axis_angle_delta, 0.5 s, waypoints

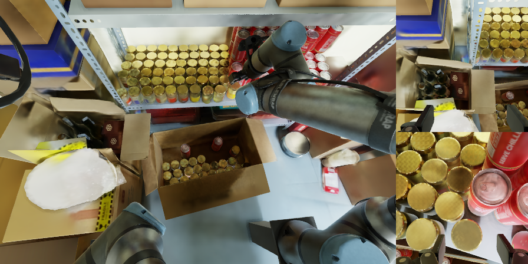R 633 -187 474, 39 11 -92, 28 -96 0, 66. L 374 367 794, 49 2 -87, 2 -100 -1, 87. Camera 148 58 1026, 41 -8 -91, -9 -100 4

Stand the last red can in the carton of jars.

right position: -0.2 -7.0 2.5; rotation: -0.05 -0.07 -1.00 35.1; gripper: 6.7
left gripper: 8.7
